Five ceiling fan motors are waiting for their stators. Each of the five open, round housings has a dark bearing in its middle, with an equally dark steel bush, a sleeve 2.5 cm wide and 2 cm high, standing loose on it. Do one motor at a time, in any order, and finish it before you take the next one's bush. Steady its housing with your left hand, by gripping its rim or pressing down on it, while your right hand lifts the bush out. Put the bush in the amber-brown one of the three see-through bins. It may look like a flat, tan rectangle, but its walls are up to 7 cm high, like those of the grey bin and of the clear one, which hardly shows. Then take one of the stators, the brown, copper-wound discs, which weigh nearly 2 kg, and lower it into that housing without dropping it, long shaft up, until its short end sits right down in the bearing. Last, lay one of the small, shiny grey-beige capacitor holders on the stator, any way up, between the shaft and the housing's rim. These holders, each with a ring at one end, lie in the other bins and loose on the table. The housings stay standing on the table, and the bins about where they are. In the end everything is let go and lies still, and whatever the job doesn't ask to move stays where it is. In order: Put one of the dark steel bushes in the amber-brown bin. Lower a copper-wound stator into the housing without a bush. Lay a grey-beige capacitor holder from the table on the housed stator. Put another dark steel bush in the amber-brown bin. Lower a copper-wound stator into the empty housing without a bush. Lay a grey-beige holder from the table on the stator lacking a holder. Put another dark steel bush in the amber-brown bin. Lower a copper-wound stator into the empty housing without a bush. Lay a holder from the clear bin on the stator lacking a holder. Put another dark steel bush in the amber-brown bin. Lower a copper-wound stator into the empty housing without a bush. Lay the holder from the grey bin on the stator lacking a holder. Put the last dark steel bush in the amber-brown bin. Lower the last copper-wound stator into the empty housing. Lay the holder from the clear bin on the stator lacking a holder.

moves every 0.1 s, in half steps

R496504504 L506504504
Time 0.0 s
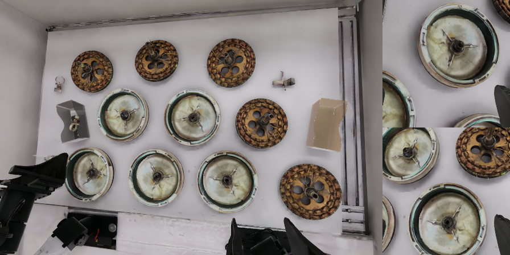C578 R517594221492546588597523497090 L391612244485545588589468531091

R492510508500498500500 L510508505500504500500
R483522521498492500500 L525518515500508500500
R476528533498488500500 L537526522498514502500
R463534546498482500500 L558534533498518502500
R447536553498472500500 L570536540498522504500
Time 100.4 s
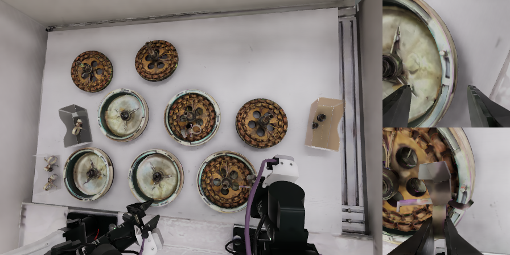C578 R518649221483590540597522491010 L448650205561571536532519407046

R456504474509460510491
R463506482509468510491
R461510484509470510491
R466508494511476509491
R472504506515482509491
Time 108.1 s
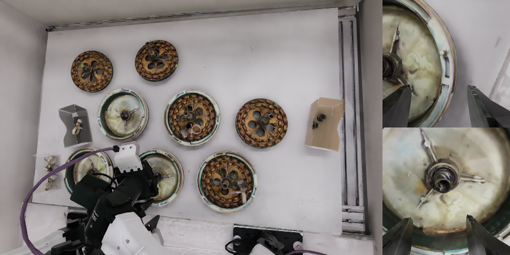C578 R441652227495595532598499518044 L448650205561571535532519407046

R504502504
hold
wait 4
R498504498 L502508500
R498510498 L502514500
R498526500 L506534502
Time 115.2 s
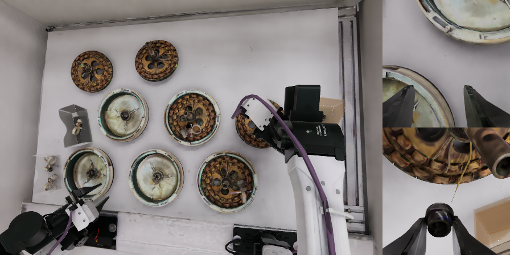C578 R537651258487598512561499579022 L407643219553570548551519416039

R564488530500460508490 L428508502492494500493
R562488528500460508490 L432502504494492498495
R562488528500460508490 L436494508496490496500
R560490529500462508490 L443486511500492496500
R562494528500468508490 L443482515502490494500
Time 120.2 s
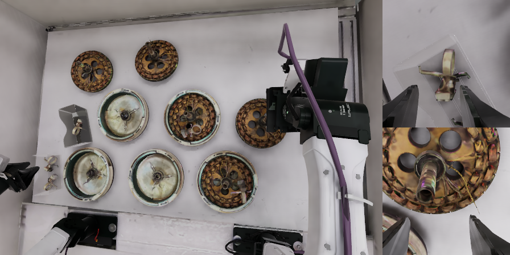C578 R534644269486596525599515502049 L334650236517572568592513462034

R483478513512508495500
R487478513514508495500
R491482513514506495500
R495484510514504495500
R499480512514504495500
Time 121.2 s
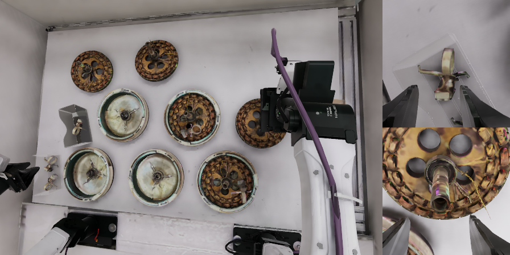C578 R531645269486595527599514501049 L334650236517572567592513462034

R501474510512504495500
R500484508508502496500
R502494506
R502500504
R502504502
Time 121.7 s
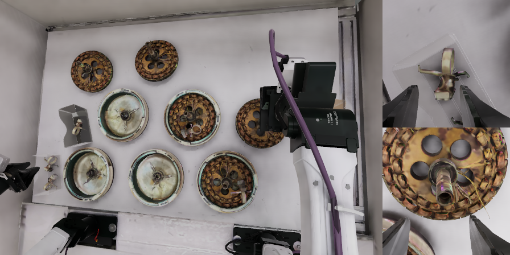C578 R531642270488594532599513500049 L334650236517572567592513462034

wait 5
R498510502
R496516502
R494534506500500502500
R494548506
R492554504
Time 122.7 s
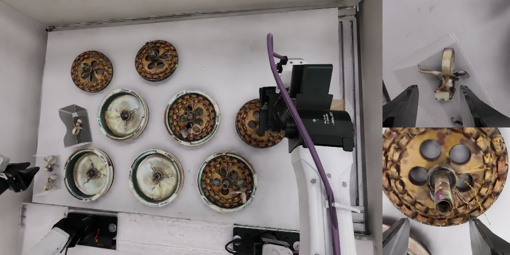C578 R530645271488594532599512500049 L334650236517572567592513462034

R494548506
R494544508
R496540506
R496538504
R496534504
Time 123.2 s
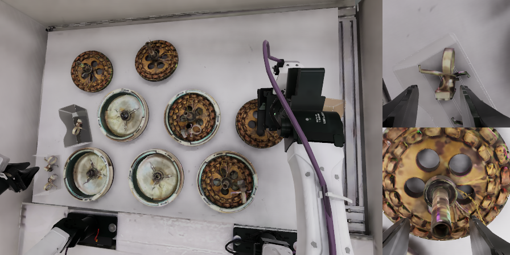C578 R530650272488594533599512500049 L334650236517572567592513462034

R496534502
R496536500
R498532498
R498526496
R498520496
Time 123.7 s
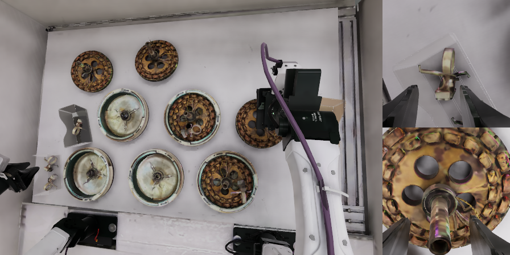C578 R530652273488593534599513500049 L334650236517572567592513462034

R498518496
R498518494
R498518494
R498516494496500502460
R498510496498500502460
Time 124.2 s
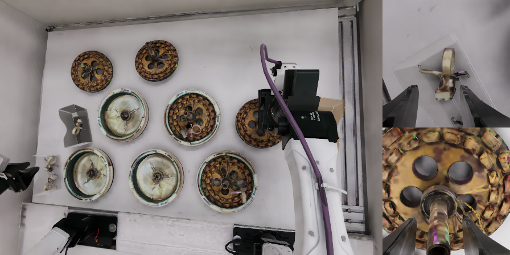C578 R530654272487594532599513500026 L334650236517572567592513462034

R498504498500500502462
R500500500500500500486
R502500500500500500487
R502500500500500500487
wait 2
R499476514510500499490
R498450526520500499490
R496442530524500497490
R496434534528500494490
R494434532530500492490
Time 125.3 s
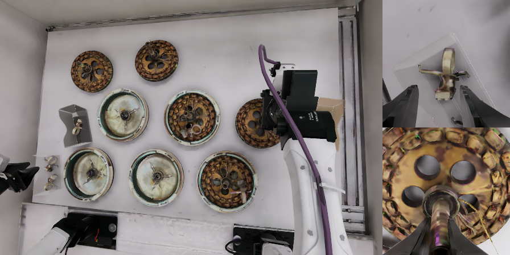C578 R529654272488594532599512500014 L334650236517572567592513462034

R492434533529500490490
R494434532531500490490
R494432532531502488490
R494428532531502488490
R492422533531502488490
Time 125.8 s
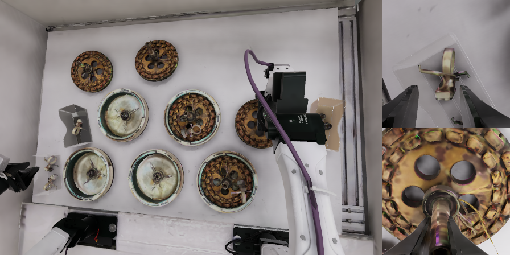C578 R528654272494594533600506501014 L334650236517572567592513462034

R494418532533502490490
R494412530533502490490
R495416524530502492490
R495420518524502493490
R495414516522502495490
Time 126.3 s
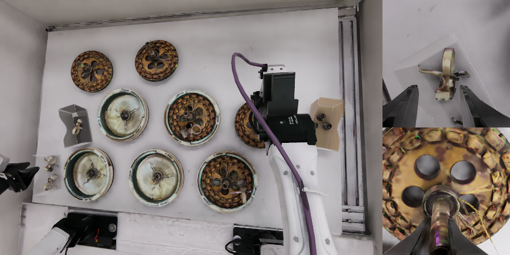C578 R527654272499594534600501501014 L334650236517572567592513462034

R497410512520502497490
R497398512520502499490
R497390510520502501490
R492376508520502501490
R487362511522504503490
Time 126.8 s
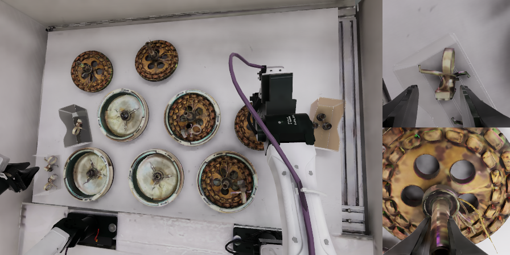C578 R527654270500595531600500501014 L334650236517572567592513462034

R477346511526506502490
R480346531536506502490
R485350551544504503490
R491358559548502503490
R497364556548502503490
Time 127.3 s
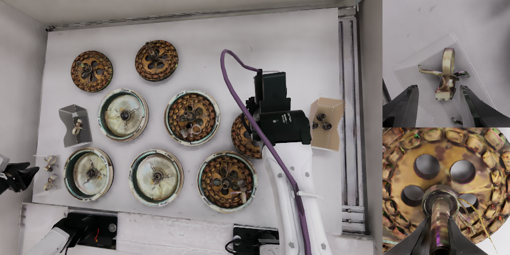C578 R524651265501597523600500499014 L334650236517572567592513462034

R489352547546506503490
R489354545546506503490
R490358543544504503490
R474356530544504503490
R475362523540504504490
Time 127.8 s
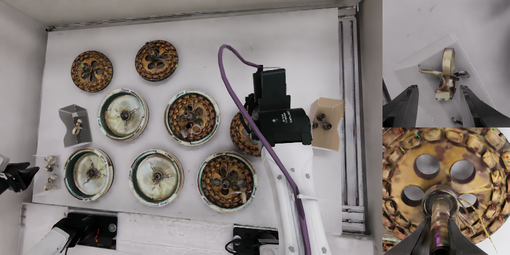C578 R523648267502597524600499497014 L334650236517572567592513462034

R461350512540506506490
R467352516542506506490
R477356521542504506490
R465354514543506508490
R475362517542506506490
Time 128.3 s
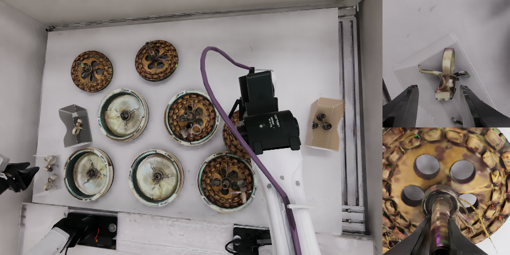C578 R517645264502597524600499495014 L334650236517572567592513462034

R456358507543506508490
R460362508543504508490
R446362499541504510490
R436362494541506512490
R425366486541506512490
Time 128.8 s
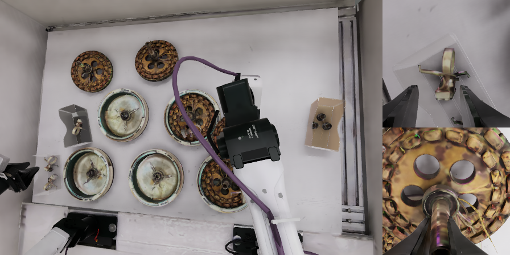C578 R509642260503597524600498494014 L334650236517572567592513462034

R442370495541506514490
R438374494541506516490
R437380492539508516490
R429384486539508516490
R421388481539508516490
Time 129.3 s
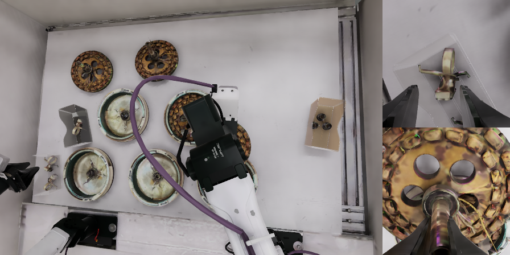C578 R498639255503596526600498494014 L334650236517572567592513462034

R411390477537506520490
R411394477537508522490
R415396479537508524490
R411402483537510524490
R411402485538510526490
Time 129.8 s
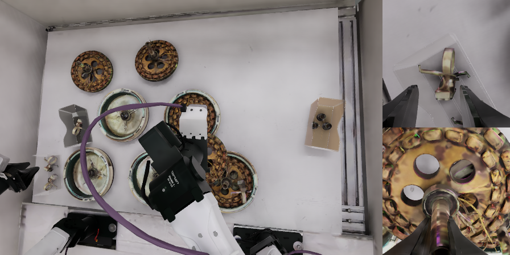C578 R480638245502596529600500495014 L334650236517572567592513462034

R413404489538512526490
R413404491536512526490
R412406495536514526490
R406406499536516528490
R400410502536516528490
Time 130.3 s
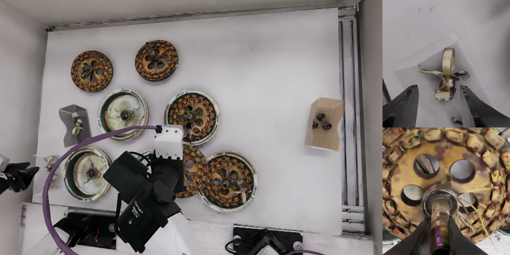C578 R467638235501595532600501494014 L334650236517572567592513462034

R394412504534518530490
R396412508534518532490
R398410508534518534490
R407410511534514534490
R413408513534512532490
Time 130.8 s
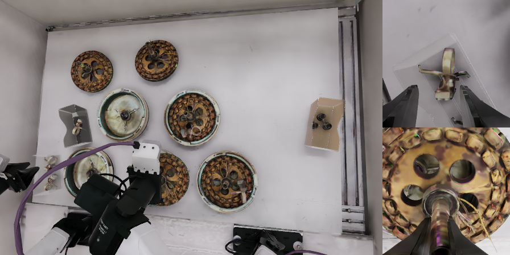C578 R452640228500594535600503491014 L334650236517572567592513462034

R417412519532506532490
R421412523532504530490
R431416526530502530490
R438418530530502530490
R448424535530502530490
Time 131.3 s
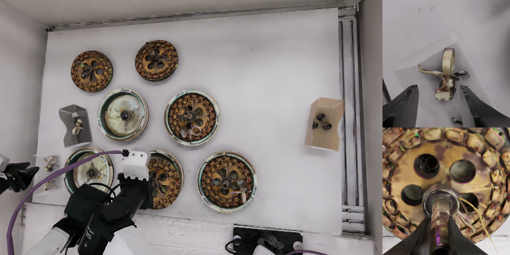C578 R446644224500594535600502493014 L334650236517572567592513462034

R456428537528504530490
R456430537528504530490
R458436536528504528490
R460442534526504529490
R462448534526504529490
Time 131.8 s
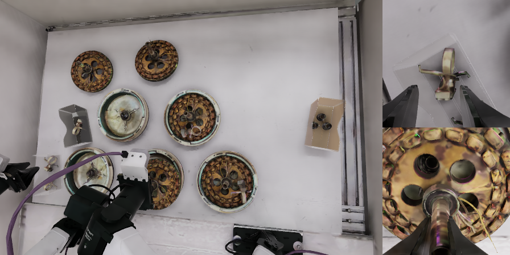C578 R446644224501593536600502494014 L334650236517572567592513462034

R462448534524504529490
R464452534522504529490
R464456534522506529490
R464458534522504527490
R462458532522504527490
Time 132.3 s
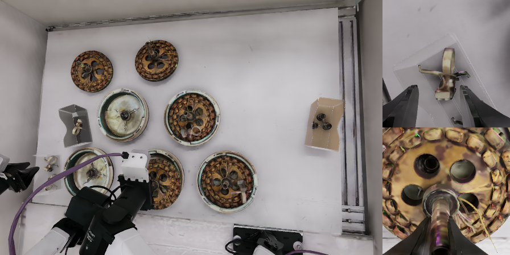C578 R446644223500593537600502494014 L334650236517572567592513462034

R462458534522504527490
R464458534522506527490
R464458534522506527490
R462458534522506527490
R462458534519504525490
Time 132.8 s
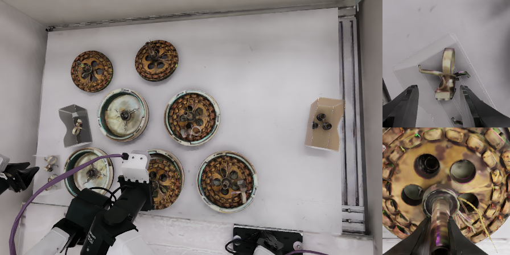C578 R446644223500593538600502495014 L334650236517572567592513462034

R462458532519504525490
R462460530517504525490
R462460530517504525490
R462462530517504523490
R462462530517504523490
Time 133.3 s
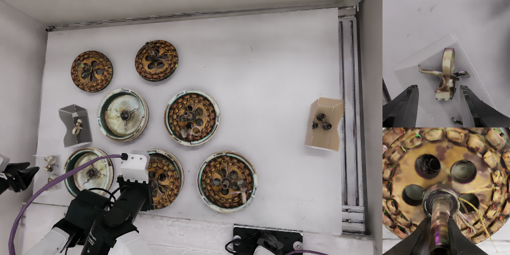C578 R445643224497591540600506494014 L334650236517572567592513462034

R467466526515502519490
R477470517509502516490
R496478502502500506490
R513484489
R521488485494496492490
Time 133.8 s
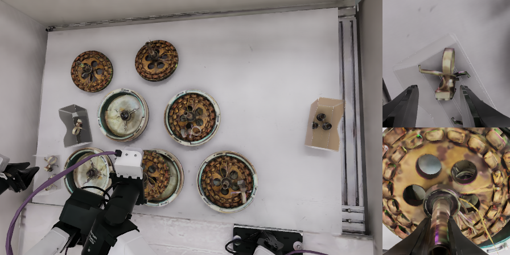C578 R439642229489588547598516492014 L334650236517572567592513462034

R519488485496496494490
R511486487496496496490
R504484492
R496486496
R490492499
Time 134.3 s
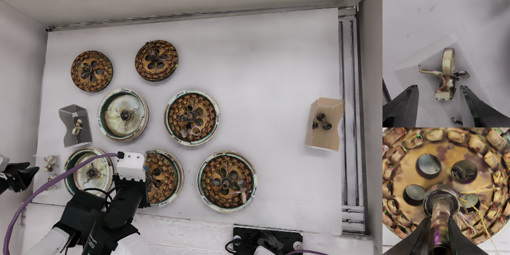C578 R443640227493589545599512493014 L334650236517572567592513462034

R488496499
R490500499
R492502498
R494506498
R494506498
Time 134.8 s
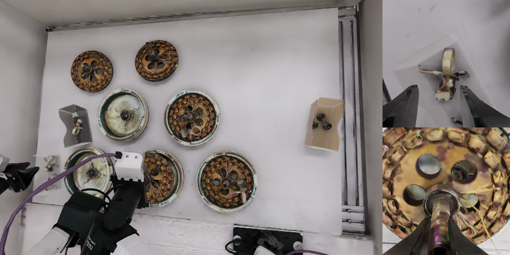C578 R442639227491589545599513494014 L334650236517572567592513462034

R496506498
R496504500
R496504502
R496504502
R496504502
R496504500
R496504500
R498504500
R498504502
R498504502
R500506502
R502508502
R504512502
R506516502500502496490
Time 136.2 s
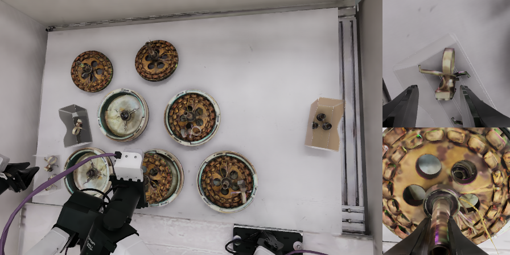C578 R441639227490589545599514494014 L334650236517572567592513462034

R510520501
R512526499498502494490
R516530497498502492490
R518536495495502490490
R522540495495502490490
R526544493495502488490
R526546493495502486490
R527546490495502486490
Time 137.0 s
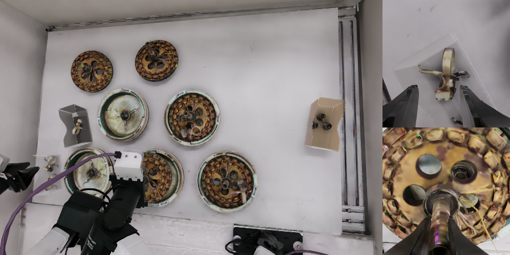C578 R441639228490588546599515494014 L334650236517572567592513462034

R527544490495502486490
R527544490495502486490
R528542492495502486490
R526540493495502488490
R526536493495502488490
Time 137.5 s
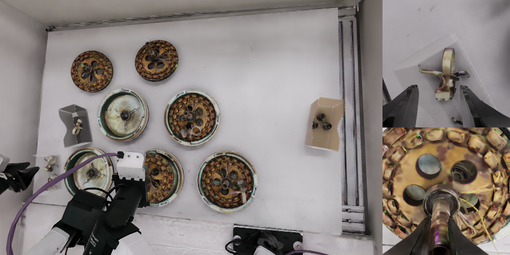C578 R442642227491589545599513494014 L334650236517572567592513462034

R522526493495502490490
R514514497498502494490
R508504500
R504502500
R504502500
